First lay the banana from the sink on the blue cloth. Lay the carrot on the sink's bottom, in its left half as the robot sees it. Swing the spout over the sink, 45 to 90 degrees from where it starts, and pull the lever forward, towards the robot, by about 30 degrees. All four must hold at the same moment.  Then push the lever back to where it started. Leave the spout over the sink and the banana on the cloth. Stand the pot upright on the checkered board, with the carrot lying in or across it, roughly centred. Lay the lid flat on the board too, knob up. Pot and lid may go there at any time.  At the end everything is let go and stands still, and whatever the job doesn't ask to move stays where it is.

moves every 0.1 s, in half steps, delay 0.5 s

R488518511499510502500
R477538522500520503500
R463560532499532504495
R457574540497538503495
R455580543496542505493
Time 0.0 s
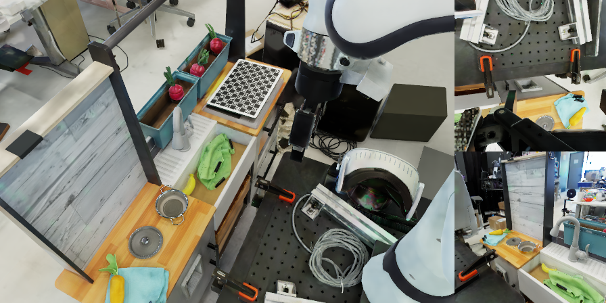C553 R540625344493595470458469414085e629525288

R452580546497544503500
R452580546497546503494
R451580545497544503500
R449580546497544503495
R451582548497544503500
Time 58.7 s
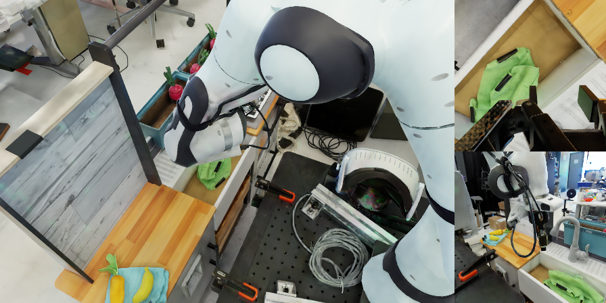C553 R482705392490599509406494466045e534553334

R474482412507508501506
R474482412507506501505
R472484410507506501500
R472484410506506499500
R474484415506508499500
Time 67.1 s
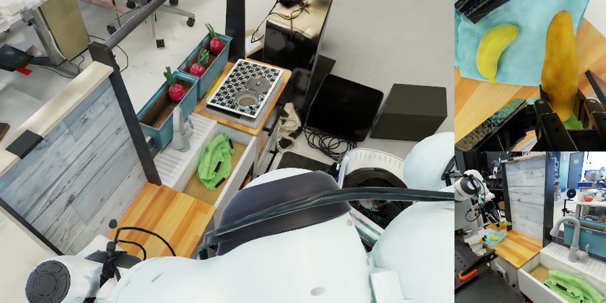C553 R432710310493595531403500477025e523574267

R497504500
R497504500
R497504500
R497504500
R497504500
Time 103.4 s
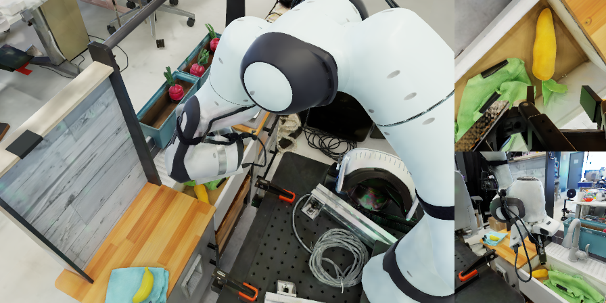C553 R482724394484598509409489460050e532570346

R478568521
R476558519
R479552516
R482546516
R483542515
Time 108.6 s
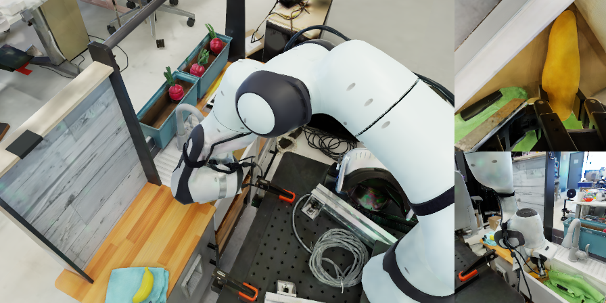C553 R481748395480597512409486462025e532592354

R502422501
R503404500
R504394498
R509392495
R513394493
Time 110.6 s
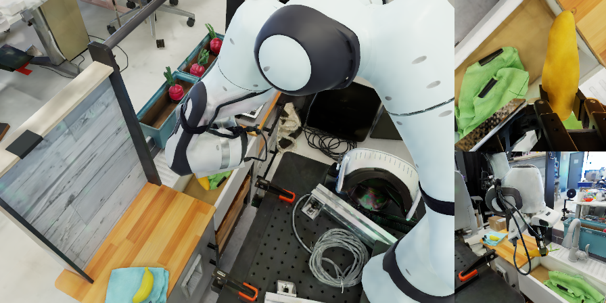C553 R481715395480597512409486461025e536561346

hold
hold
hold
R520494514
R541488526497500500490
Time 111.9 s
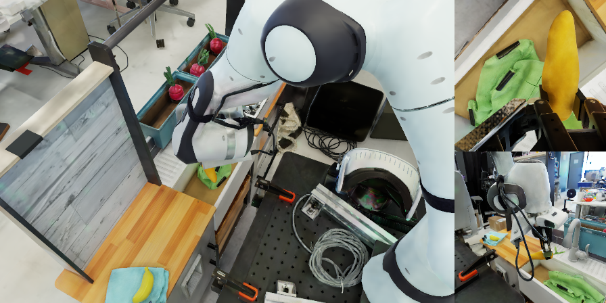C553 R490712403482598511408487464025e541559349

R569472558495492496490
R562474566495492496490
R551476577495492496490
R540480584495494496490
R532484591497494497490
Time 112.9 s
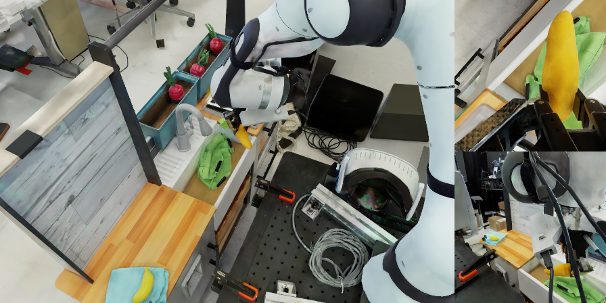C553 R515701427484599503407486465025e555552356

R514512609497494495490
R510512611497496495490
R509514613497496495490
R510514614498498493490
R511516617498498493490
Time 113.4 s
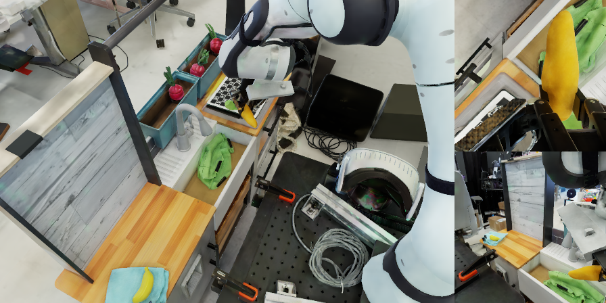C553 R518696443484599500408485465025e558556360

R511516617498500493490
R510530614498500493490
R511542610496500492490
R509566574498500493490
R507582542502500494490
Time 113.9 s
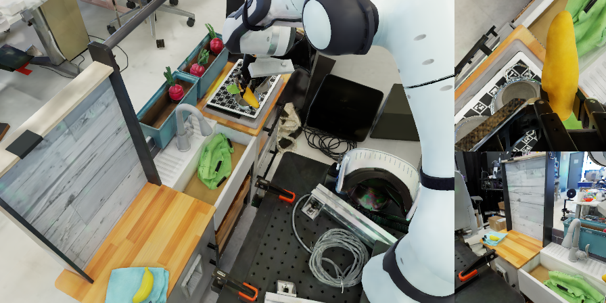C553 R520692460485599496408485464025e559566367

R505586517502500494490
R504566508504500495490
R503552513505500497490
R502544517505500497490
R502542517505500497490
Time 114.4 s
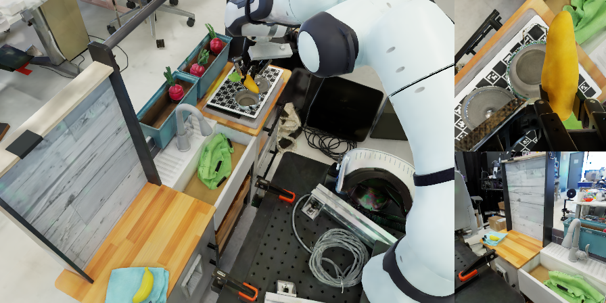C553 R521695474486599493408485464025e561581373

R502542517505500497490
R503542515505502497490
R504542514505502497490
R506542515507502498490
R505540517507500498490
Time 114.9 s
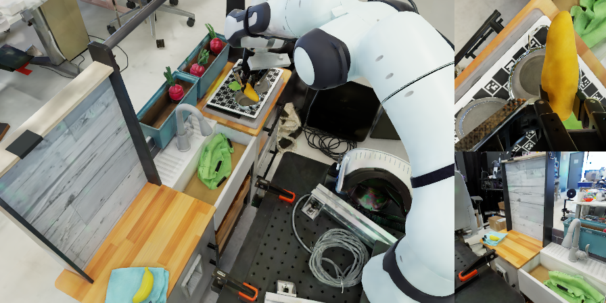C553 R521703473487599492408485464025e560588374

R505534517507500498490
R503528515
R503524515
R503522515
R503522515
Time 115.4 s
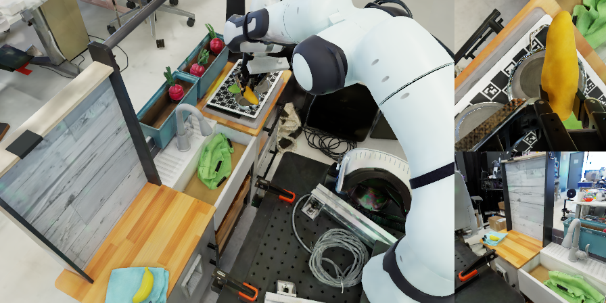C553 R521706473488599492408486464025e560591375

R503522515
R503520513
R504514508
R502506507
R502500504
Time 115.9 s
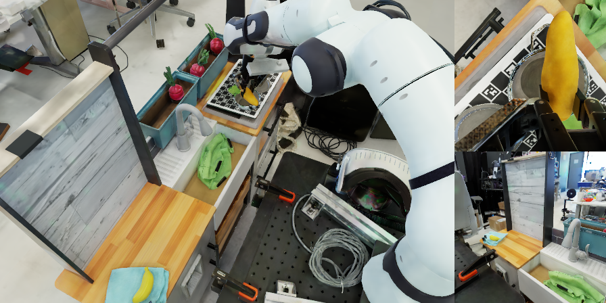C553 R521707473488599493408486463025e560592375

R502496501
hold
hold
R498498496
R500498497
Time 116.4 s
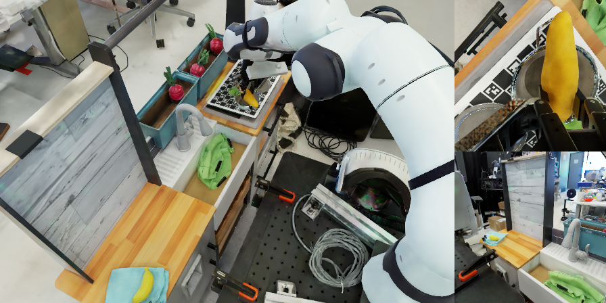C553 R521710475489599495408488463025e560594375

R501498496
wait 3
R501498496498500499520
R501498496498500499520
R501498496498500499520
R501498496498500499511
hold
hold
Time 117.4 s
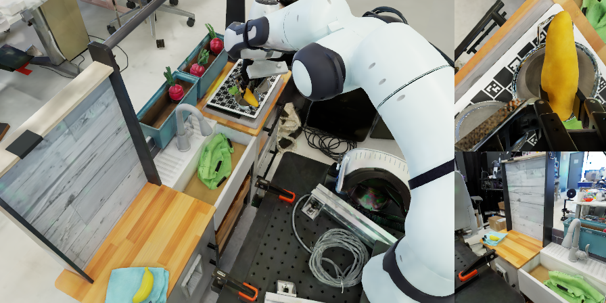C553 R521710475488599495408487463025e561595375

hold
hold
hold
hold
hold
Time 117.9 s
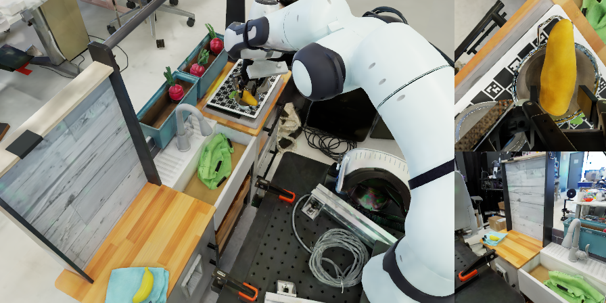C553 R521710475489599495408487463044e561595375

hold
R506478502
R507456504
R513432497
R516416490
R521414471497500500513
R524416455497500500513
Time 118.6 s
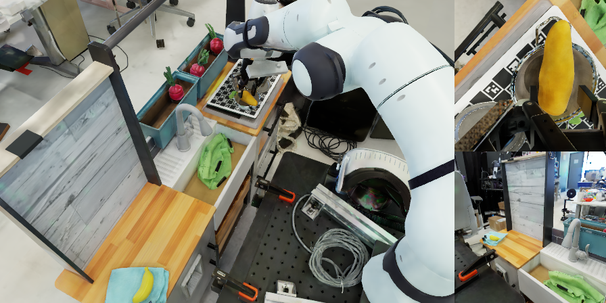C553 R521710475489599494408487463044e561593375

R525422441498498499520
R526426433498498499511
R527428432500496500528
R527430432503496500521
R528434437504496501518
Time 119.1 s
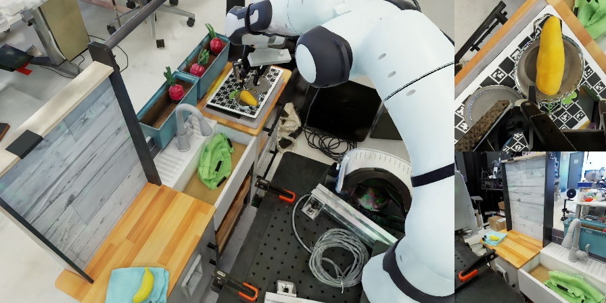C553 R522696475488599495407487464056e561583373

R527440442504496501511
R521460458
R514478473
R510494488504496501500
R508502496504496501500
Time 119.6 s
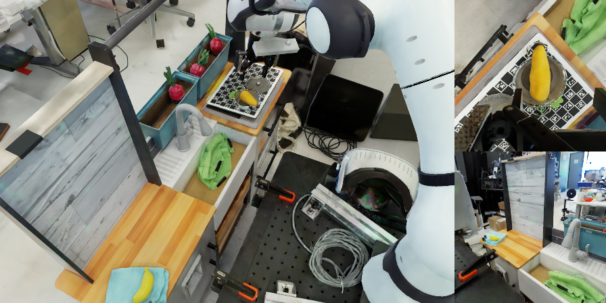C553 R525683465489599493407487465082e562565368

R506506502504496501500
R503504505507496501500
R501502506504496501500
hold
R499496502
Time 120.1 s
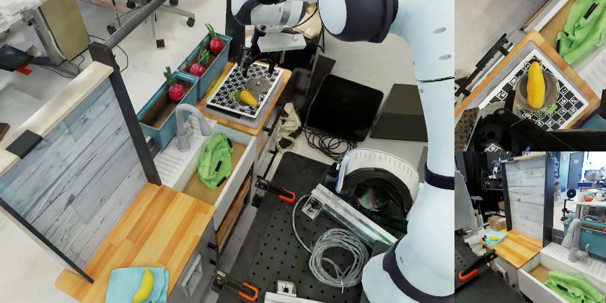C553 R527677459489599492407487466085e563556364

R499496502
hold
hold
hold
hold
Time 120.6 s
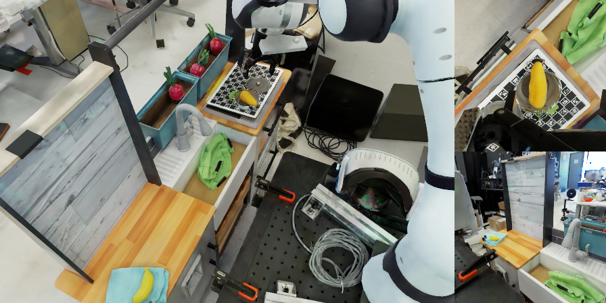C553 R528678460489599494408488463085e563556363

hold
hold
hold
hold
hold
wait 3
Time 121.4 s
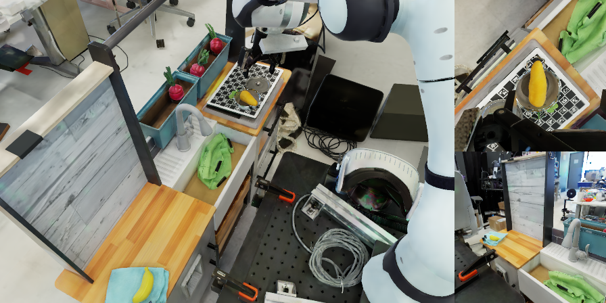C553 R528677460489599494408487463085e563556363

hold
hold
hold
hold
hold
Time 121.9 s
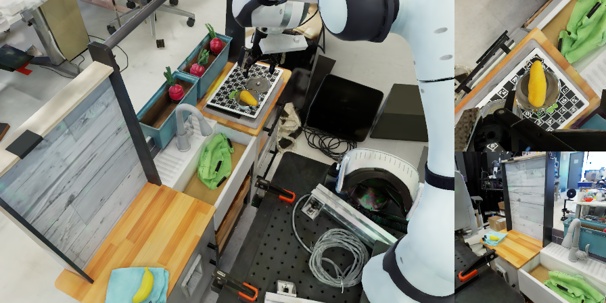C553 R528677460488599494408487463085e563556363

done
